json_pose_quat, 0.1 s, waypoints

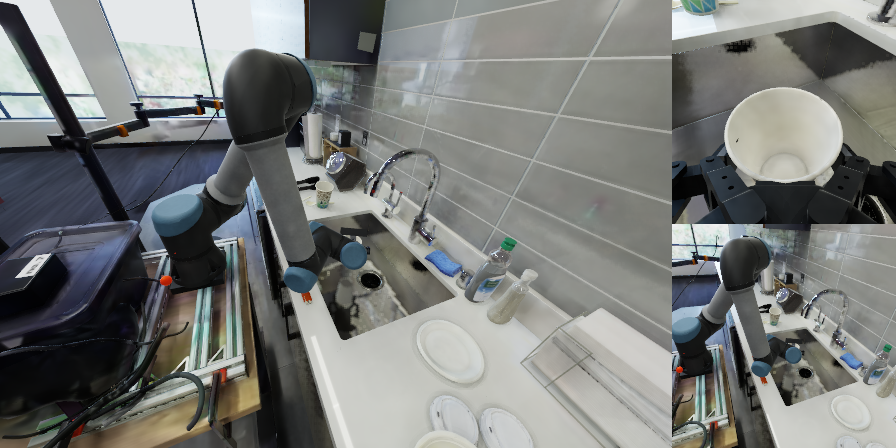R 524 17 -20, 34 75 -57, 91 -41 0, 77. Camera 201 -607 565, 31 77 -56, 94 -34 5
{"arm": {"position": [0.524, 0.017, -0.020], "rotation": [0.251, -0.744, -0.482, -0.388], "gripper": 0.077}}

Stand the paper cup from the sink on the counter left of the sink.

{"arm": {"position": [0.488, 0.065, 0.026], "rotation": [0.248, -0.749, -0.477, -0.388]}}
